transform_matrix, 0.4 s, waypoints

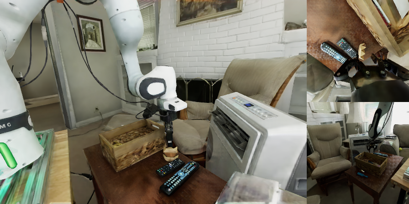R 533 -29 93, 1 -1 -100, 57 82 0, 51. Camera 177 -549 452, 46 85 -25, 87 -49 -7
matrix: -0.821 0.571 0.014 0.533 0.571 0.821 -0.015 -0.029 -0.020 -0.004 -1.000 0.093; gripper: 0.051

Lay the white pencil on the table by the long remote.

matrix: -0.999 0.018 -0.037 0.467 0.023 0.991 -0.133 0.054 0.034 -0.133 -0.990 0.171; gripper: 0.021
